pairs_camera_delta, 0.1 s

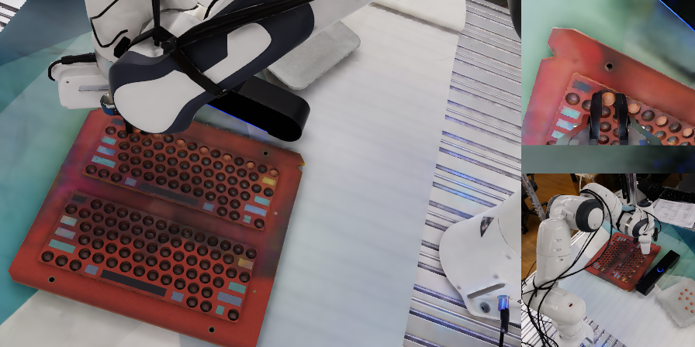R -199 -78 810, -17 47 87, 97 -10 24, 14. Camera 733, 18 -47 -87

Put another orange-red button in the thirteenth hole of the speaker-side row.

position x=-5 y=-4 z=-4 rotation rx=-0.4 ry=+0.2 rz=+1.1 grip=-4
